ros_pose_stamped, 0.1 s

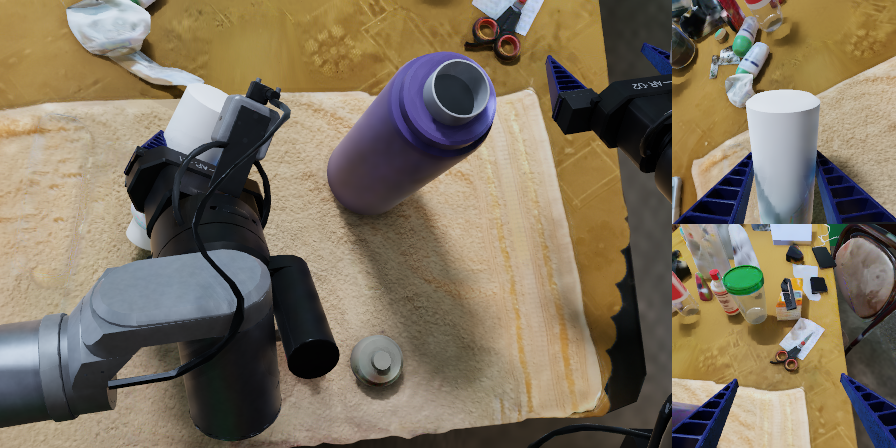R 439 -210 196, 81 15 -57, 17 -98 -1, 103. L 365 176 106, 71 4 -70, -26 -91 -31, 56. Camera 152 206 862, 18 -21 -96, -4 -98 21
right_pose: {position: {x: 0.4394, y: -0.2096, z: 0.1960}, orientation: {x: -0.883, y: -0.076, z: -0.461, w: 0.043}}
right_gripper: {position: 0.1034}
left_pose: {position: {x: 0.3648, y: 0.1763, z: 0.1055}, orientation: {x: -0.903, y: 0.186, z: -0.375, w: 0.097}}
left_gripper: {position: 0.0556}

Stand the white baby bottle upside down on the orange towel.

left_pose: {position: {x: 0.3688, y: 0.1687, z: 0.1123}, orientation: {x: -0.881, y: 0.157, z: -0.438, w: 0.089}}
left_gripper: {position: 0.0151}
